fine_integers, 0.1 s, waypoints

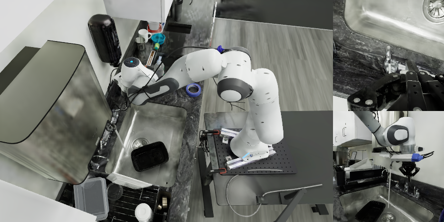R 682 -203 155, 22 -4 -97, -9 99 -6, 0. Camera 469 470 1081, -1 -56 -83, -100 2 0
68223,-20329,15520,-1447,29135,-742,0

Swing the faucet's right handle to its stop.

70358,-19798,12331,-1660,28873,-1009,20
